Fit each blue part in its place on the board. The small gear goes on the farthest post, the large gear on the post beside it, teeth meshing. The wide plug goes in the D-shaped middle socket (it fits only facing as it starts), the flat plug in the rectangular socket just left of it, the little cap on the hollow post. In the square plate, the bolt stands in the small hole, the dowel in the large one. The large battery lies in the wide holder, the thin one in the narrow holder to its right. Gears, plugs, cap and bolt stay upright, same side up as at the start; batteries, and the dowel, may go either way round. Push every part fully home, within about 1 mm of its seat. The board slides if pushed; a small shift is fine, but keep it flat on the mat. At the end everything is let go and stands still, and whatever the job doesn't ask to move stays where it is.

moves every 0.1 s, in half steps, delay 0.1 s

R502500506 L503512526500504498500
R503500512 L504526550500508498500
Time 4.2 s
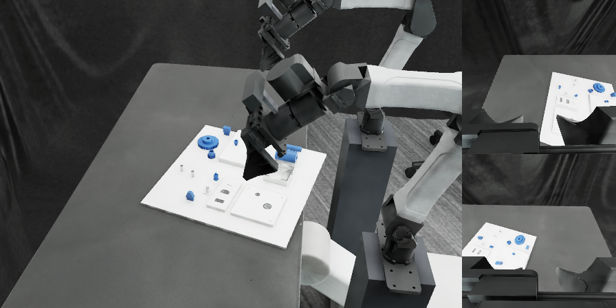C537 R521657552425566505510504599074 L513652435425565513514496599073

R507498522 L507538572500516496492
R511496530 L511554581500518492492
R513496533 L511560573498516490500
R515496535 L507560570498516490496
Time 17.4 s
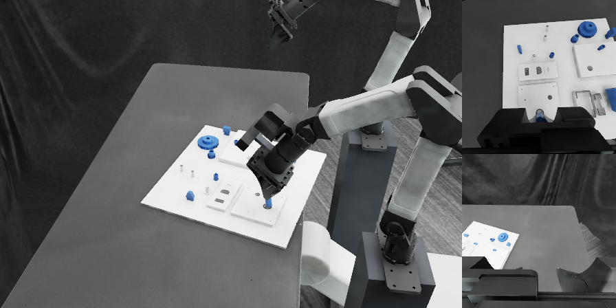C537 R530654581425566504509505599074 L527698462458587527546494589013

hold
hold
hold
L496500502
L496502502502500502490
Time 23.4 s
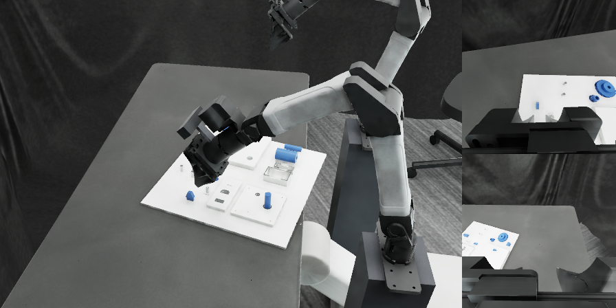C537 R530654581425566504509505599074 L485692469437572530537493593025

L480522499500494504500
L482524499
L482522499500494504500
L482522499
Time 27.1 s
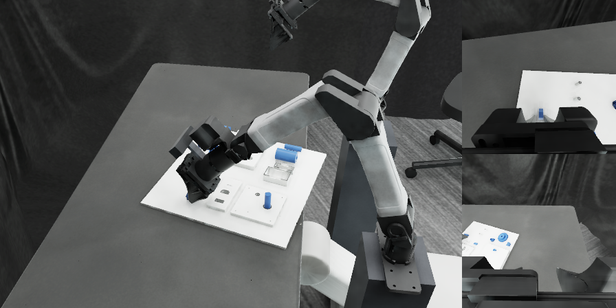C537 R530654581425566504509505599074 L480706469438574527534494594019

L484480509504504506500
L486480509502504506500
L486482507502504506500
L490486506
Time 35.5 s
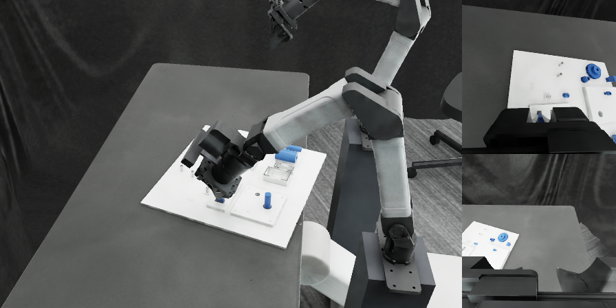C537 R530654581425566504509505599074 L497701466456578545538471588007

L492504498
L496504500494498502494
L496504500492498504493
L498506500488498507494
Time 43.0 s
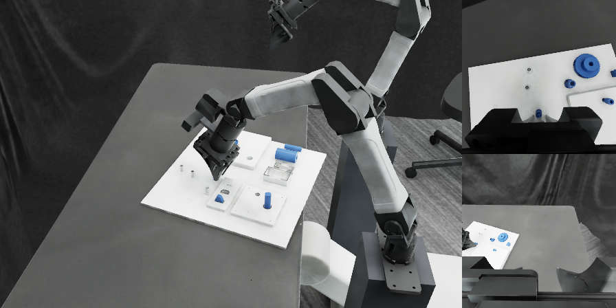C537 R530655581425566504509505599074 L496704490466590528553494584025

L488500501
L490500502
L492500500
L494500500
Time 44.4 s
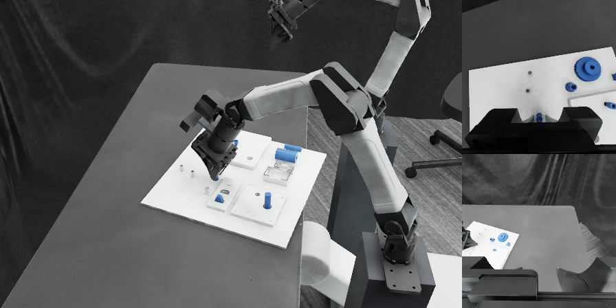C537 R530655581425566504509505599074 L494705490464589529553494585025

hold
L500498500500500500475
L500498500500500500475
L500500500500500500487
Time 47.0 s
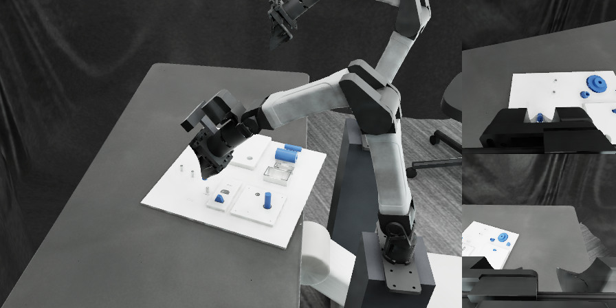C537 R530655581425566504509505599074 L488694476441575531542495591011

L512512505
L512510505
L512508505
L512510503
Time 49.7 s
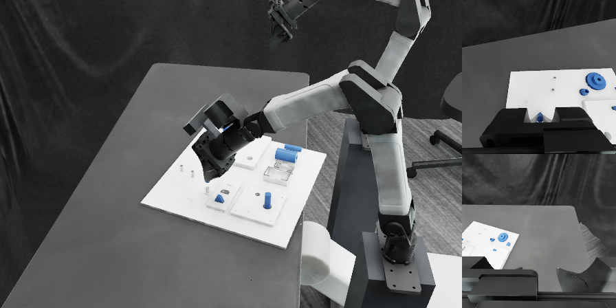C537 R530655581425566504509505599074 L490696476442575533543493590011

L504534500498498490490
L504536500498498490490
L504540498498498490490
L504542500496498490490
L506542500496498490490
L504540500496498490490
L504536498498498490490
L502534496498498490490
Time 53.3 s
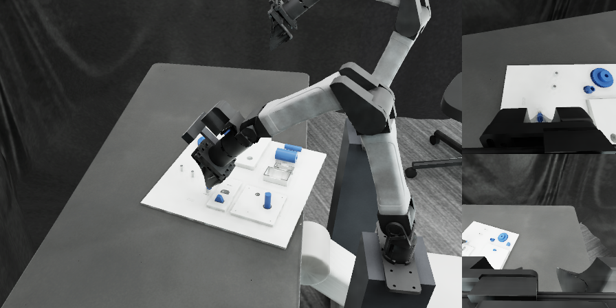C537 R530655581425566504509505599074 L491701476446578531541492591011

L492512504500500502490
L490512502496504504490
L490514504498502498490
L490514504500496494490
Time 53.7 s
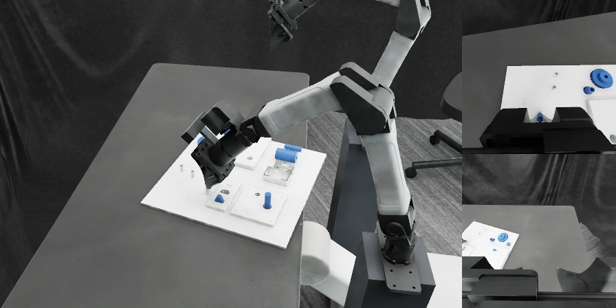C537 R530655581425566504509505599074 L490701476446578532541492591011

L494516502496498490490
L502520498493500484490
L508524494489502480490
L512528493487502475490
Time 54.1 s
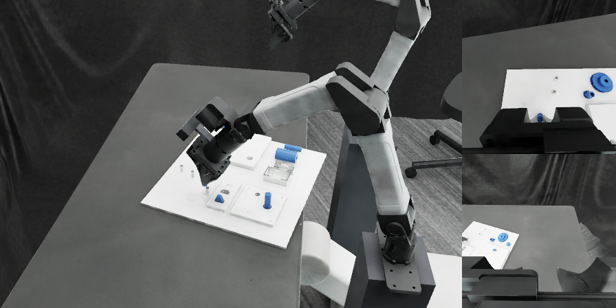C537 R530655581425566504509505599074 L488700478447579531541492591011

L518532491487502475490
L520532489487502473490
L522532489491502480490
L518530491493502484490
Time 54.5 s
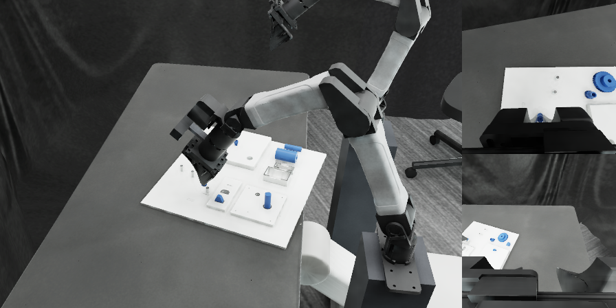C537 R530655581425566504509505599074 L487700478454584528540492591011

L516526491494502490490
L512524493496500492490
L506520496496500494490
L506520496496500496490
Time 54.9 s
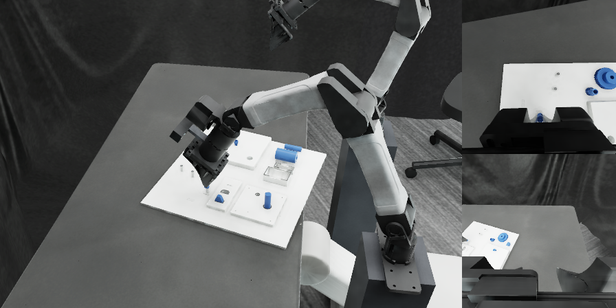C537 R530655581425566504509505599074 L489701477457586527540492591011

L506520496
L506518496
L506518496
L504518496
L504518496
L502506498500500498490
L500496500500500500490
L500492502
L500490500500500502490
L498484500
L498478500502500504490
L496468502504500506490
L496460502504500508490
L496460502504500508490
L496460502504500508490
L496460502504500508490
L496460502504500508490
L496462502504500508490
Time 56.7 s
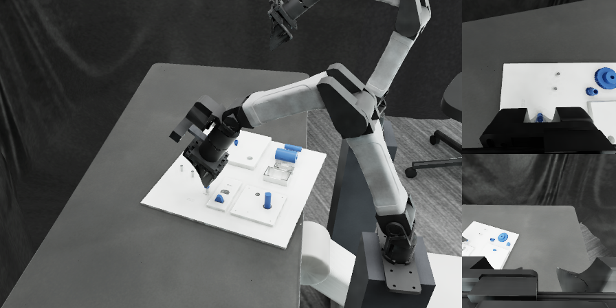C537 R530655581425566504509505599074 L489701477457586527540492591011

L496464504504500508490
L494472504504500508490
L496486502
hold
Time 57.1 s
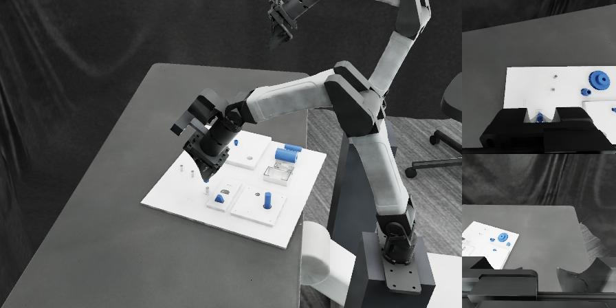C537 R530655581425566504509505599074 L489695477454584528540492591011

L498506500
L498508500
L498508500
L498506500
L500508500
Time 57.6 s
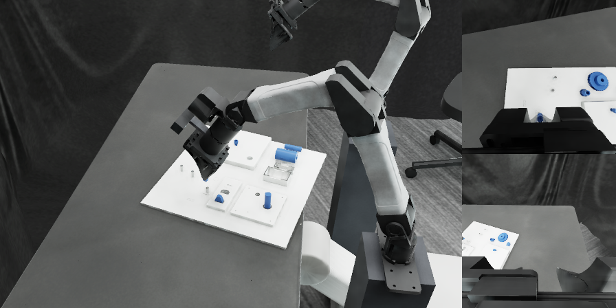C537 R530655581425566504509505599074 L488695478453584528540492591011

L502508500
L502508500
L504508498
L502508498
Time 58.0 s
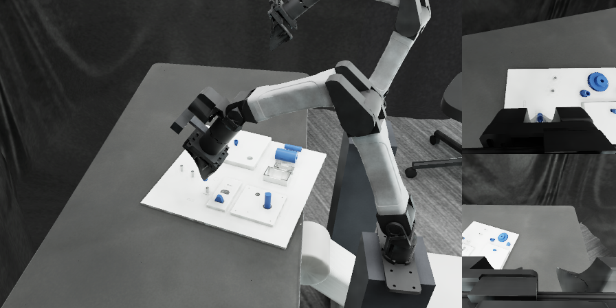C537 R530655581425566504509505599074 L488695478453584528540492591011

L502508498
L502504500
L500504500
hold
L500504500
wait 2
L502500500500500502490
L504498502502502504490
L504498500502502508490
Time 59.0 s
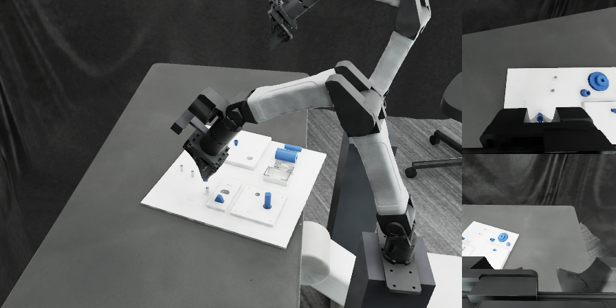C537 R530655581425566504509505599074 L488696477453584528540492591011

L504492498503502512490
L500480500505502518490
L494466502507504522490
L488454505509504526490
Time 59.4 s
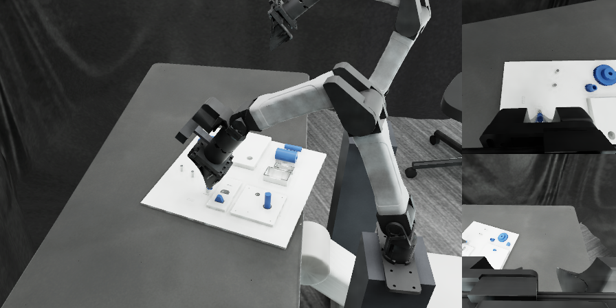C537 R530655581425566504509505599074 L491701476454584528541492591011

L488456505509504526490
L488460505507502524490
L490462504507502522490
L488462505505502518490
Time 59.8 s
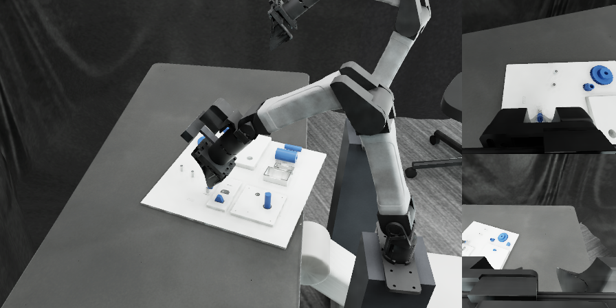C537 R530655581425566504509505599074 L491700476448580531543493590011

L488462505505502516490
L488460505503502514490
L492464506503500512490
L494466504504500510490
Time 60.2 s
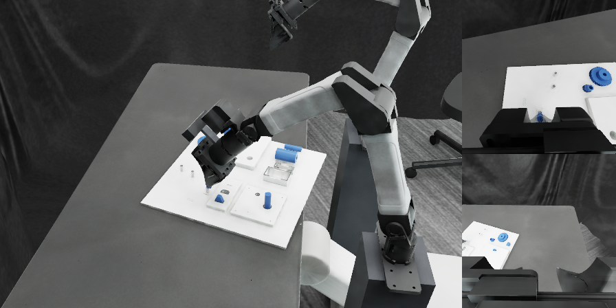C537 R530655581425566504509505599074 L491700476446578532544494590011

L494470504504500508490
L496480504
L500494502
hold
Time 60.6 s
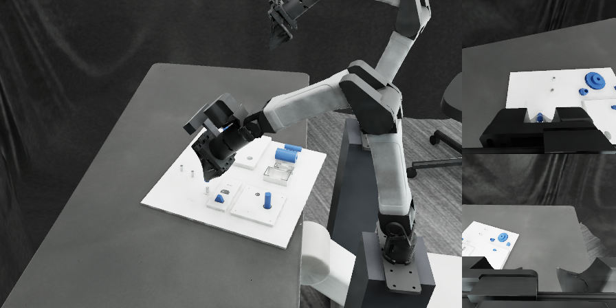C537 R530655581425566504509505599074 L490695476442574533544494590011

L502506500
L502506500
L502506500
L502504498
L502504498
L502504498
L502504498
L502504498
L502504498
L502504498
L502504500
L502504500
L502504500
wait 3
L500506500
L500510500500498498490
L500514500500498496490
L502520500
L502524500498498494490
L502528500498498494490
L502530500498498494490
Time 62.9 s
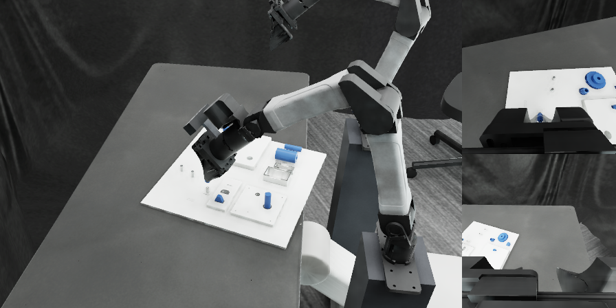C537 R530655581425566504509505599074 L490696476443575533544494590011

L502526500498498494490
L502522500
L502522500498500494490
L502520500
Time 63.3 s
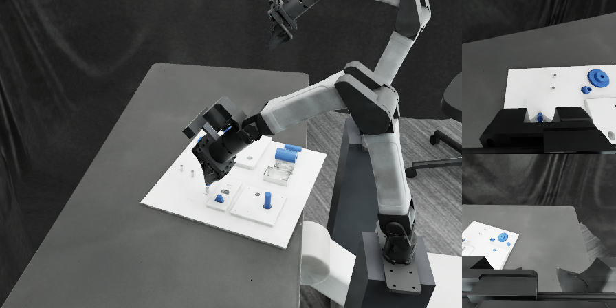C537 R530655581425566504509505599074 L490698476444577532544494590011

L502520500
L500516502
L500512502
L500510502
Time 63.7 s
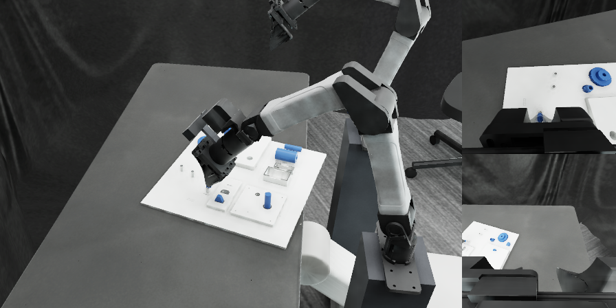C537 R530655581425566504509505599074 L491700476445577532544494590011

L500510502
L500510502
L500510502
L498506502
hold
L498496502
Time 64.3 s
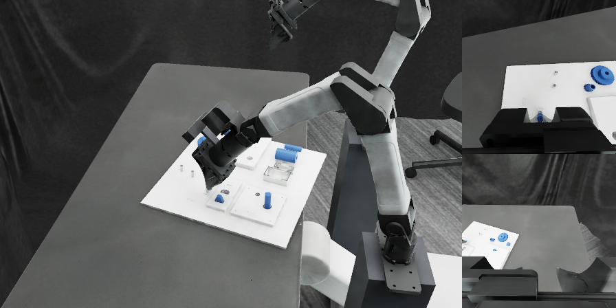C537 R530655581425566504509505599074 L491701476446578531543494590011

L498496502
L498496502
L498496502
L498496502
L496496502
L496496502
L498496502
L498496502
L498496502
L496496502
L496496502
L498496502
L498496502
L498496502
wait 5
L498504500
L498508500
L498510500
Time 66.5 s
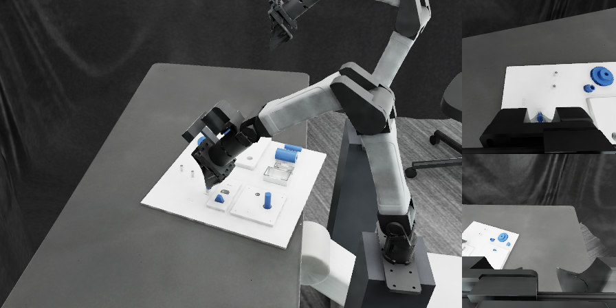C537 R530655581425566504509505599074 L491701476446578531543494590011

L498512500498502500490
L498514500500498498490
L498516502
L498514500
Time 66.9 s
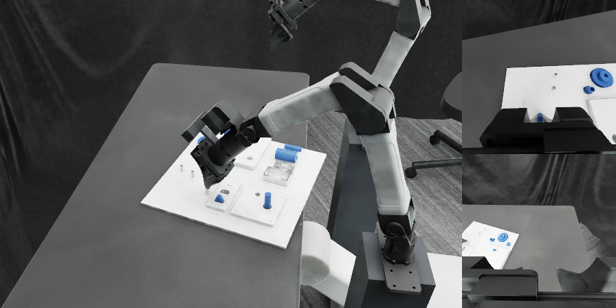C537 R530655581425566504509505599074 L490701476445577532543494590011

L496512500496502500490
L498508500
L498508500500500500490
L498508500
L498508500
L498508500
L498506500
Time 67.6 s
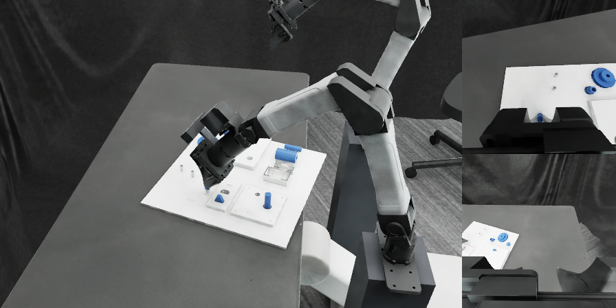C537 R530655581425566504509505599074 L490702477446578531543494590011

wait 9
L500504500498500498490
L500504500496500494490
L500504498495500488490
L502504498493500484490
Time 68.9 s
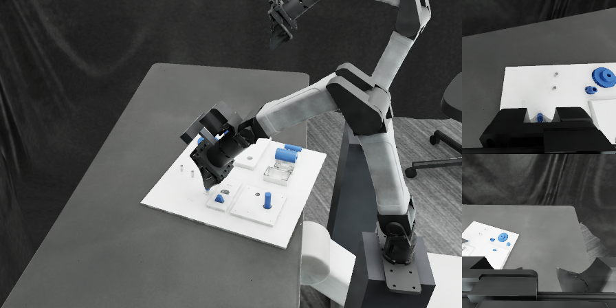C537 R530655581425566504509505599074 L490702477447579531543494590011

L502506498493500484490
L504506498491500484490
L504506498491500482490
L504508498491500482490
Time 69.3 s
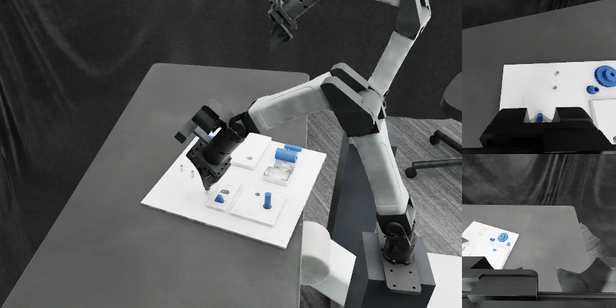C537 R530655581425566504509505599074 L489702477453584528542494590011

L504508498495500486490
L506506498496500492490
L504506496
L504506496
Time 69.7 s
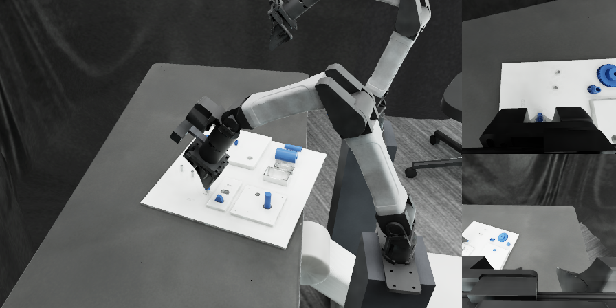C537 R530655581425566504509505599074 L489702477458587526542494591011

L504506498
L504506496
L504506496
L504506498
L502502498
L500498500500500500490
L500498500500500500514
L500498500500500500513
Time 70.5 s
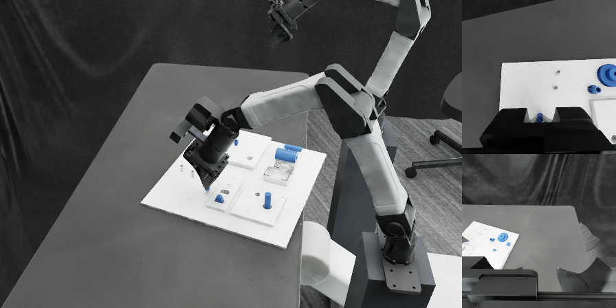C537 R530655581425566504509505599074 L489702477458587525542494591011

L500498500500500500512
L504496498
L508490496
L508488496
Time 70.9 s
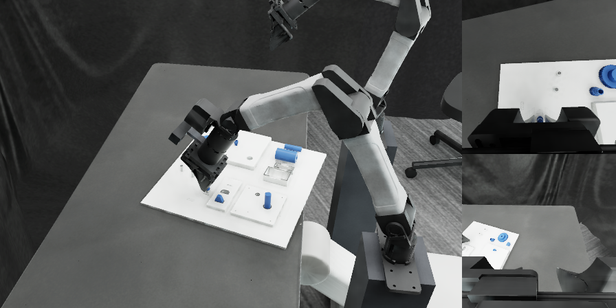C537 R530655581425566504509505599074 L488703477458587526542493591022

L508488496
L508488496
L510458494502500502500
L510426496504500506500
L512398503506502510500
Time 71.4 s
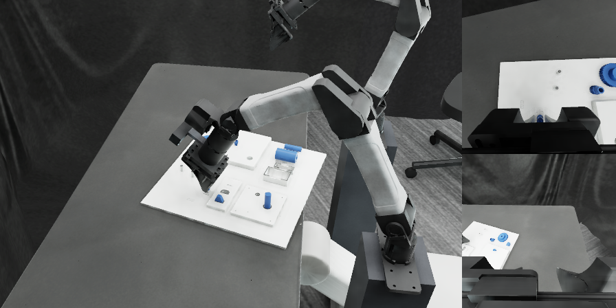C537 R530655581425566504509505599074 L489703477459588525542494591022

L510378508507502516500
L508404540507508516507
L511444569505512512507
L515482577504514506505
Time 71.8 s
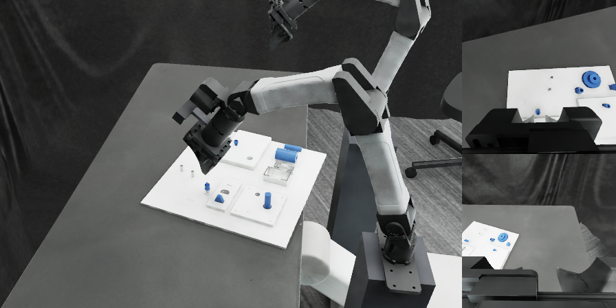C537 R530655581425566504509505599074 L489688480453583529544493589027

L515508581502516504506
L507522578502514504506
L497528578504514506505
L492524586506516510507
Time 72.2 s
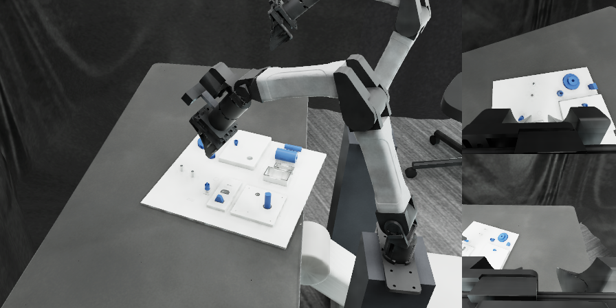C537 R530655581425566504509505599074 L492687493454581536554493584035

L490516592507518512507
L486508593509520514500
L486504595511520516506
L490504596511520514506
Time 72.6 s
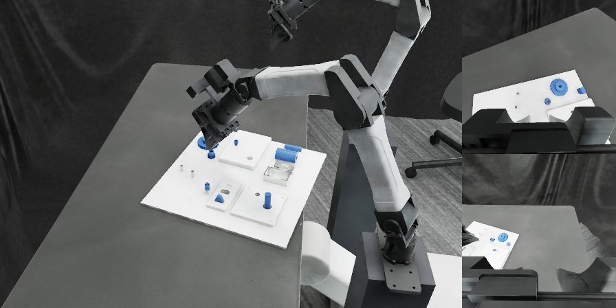C537 R530655581425566504509505599074 L492689506454578542561494579042

L492506592509518512500
L490516586508514508500
L491524574506510506500
L491530560504506504500
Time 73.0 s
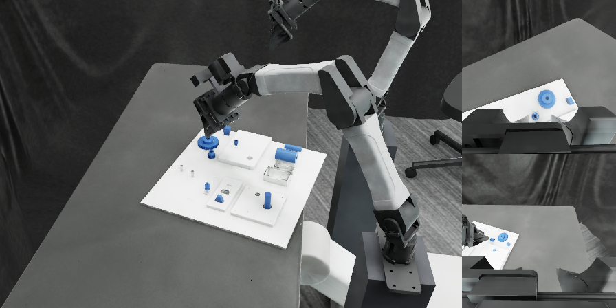C537 R530655581425566504509505599074 L491689519453573549568495573047

L494532546
L493526532
L491526524
L489526516
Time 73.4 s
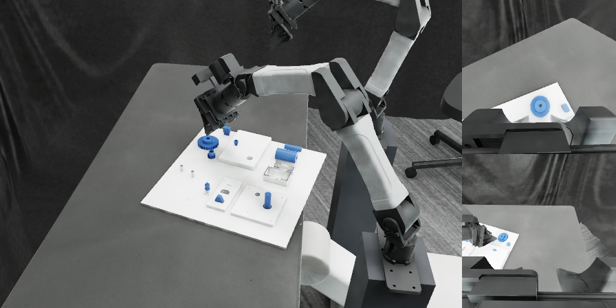C537 R530655581425566504509505599074 L491693525454573551570495571047

L489530514500500500500
L491532512
L491534512
L494532510
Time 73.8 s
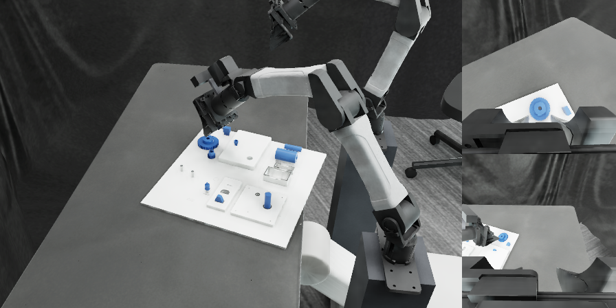C537 R530655581425566504509505599074 L490695526454573551570495571047

L493528512
L494524510
L496520510
L496516508
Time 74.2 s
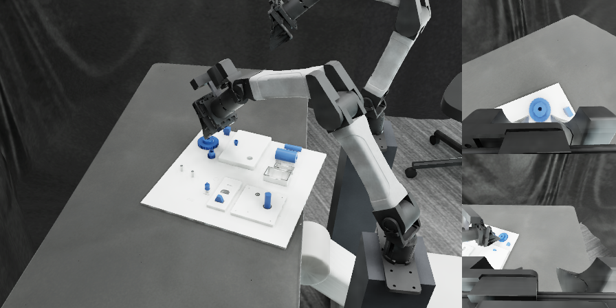C537 R530655581425566504509505599074 L490697527454573551570495571047

L496516508
L496516508
L498516508
L498514506
L500508504
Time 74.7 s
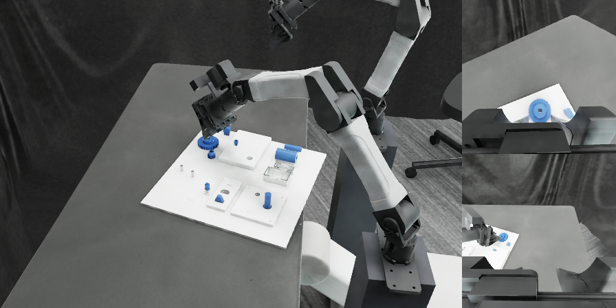C537 R530655581425566504509505599074 L489698527454573551570495571047

hold
hold
hold
hold
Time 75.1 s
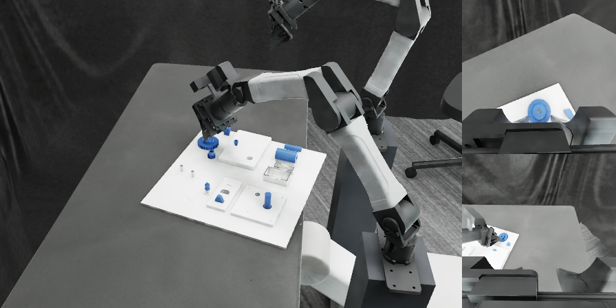C537 R530655581425566504509505599074 L490699528454573551571495571047

hold
L494504502500498500495
L488508505500498500495
L484512507
L486518503
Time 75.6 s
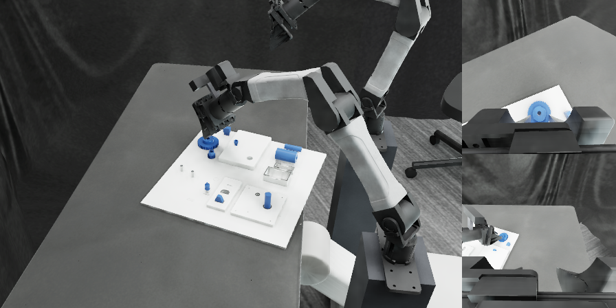C537 R530655581425566504509505599074 L488699529454572552570494571040

L490518498
L496520494
L498522492
L498520492
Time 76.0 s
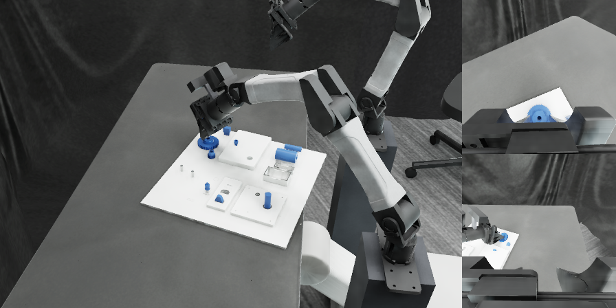C537 R530655581425566504509505599074 L487701530453572552570494571042

L498520492
L500520490
L500520490
L500518490
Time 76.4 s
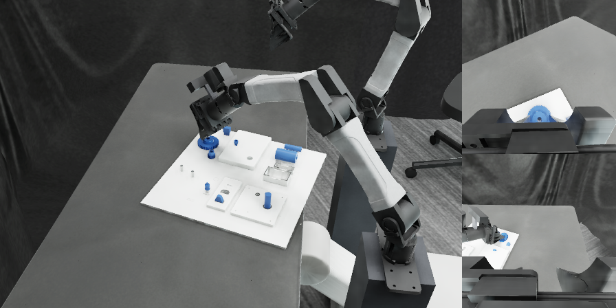C537 R530655581425566504509505599074 L487701531453572552570494571042

L500518490
L502516492
L504512494
L504508496
L502504496
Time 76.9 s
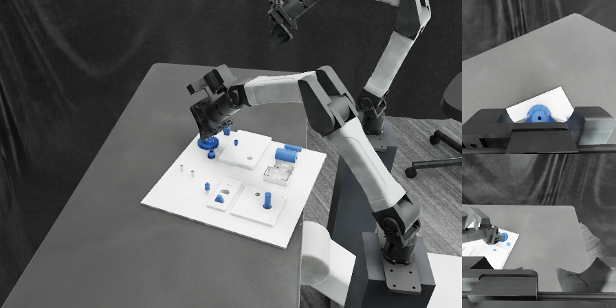C537 R530655581425566504509505599074 L487703530454572551570494571042

hold
hold
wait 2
L500498500500500500460
L500498500500500500460
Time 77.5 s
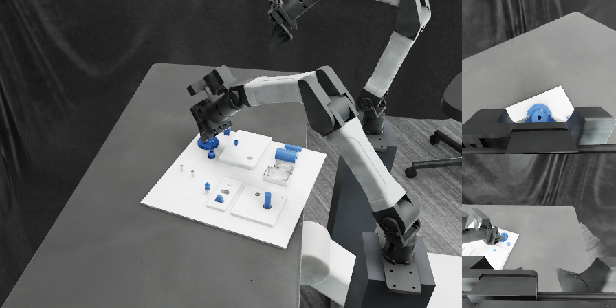C537 R530655581425566504509505599074 L487703530454573551570494571036

L500498500500500500470
L500500500500500500471
L500500500500500500471
hold
L498470502502500502490
L494440506506500506490
L494416500508498508490
L494390492512498510490
